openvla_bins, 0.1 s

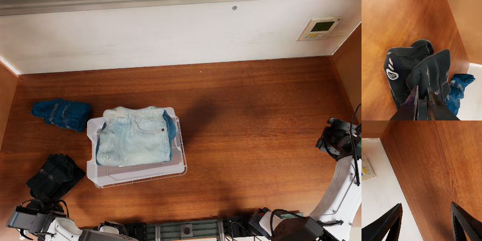R 481 35 736, 21 -22 95, -27 92 28, 59. L -495 284 810, -56 -13 82, -46 -77 -44, 12. Camera 955, -1 -38 -92

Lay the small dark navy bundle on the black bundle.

128 128 128 128 128 128 158 128 129 130 128 131 126 0
